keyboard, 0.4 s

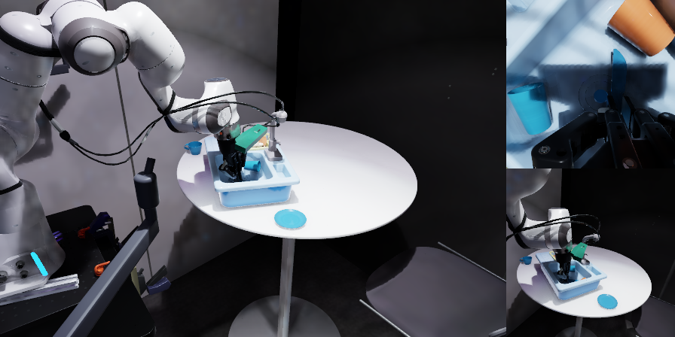R -49 618 1065, 16 99 5, -52 13 -84, 14. Camera 673, 0 48 88, 100 0 0

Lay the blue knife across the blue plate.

> d21 r32 s18 i1 e3 l3 x14
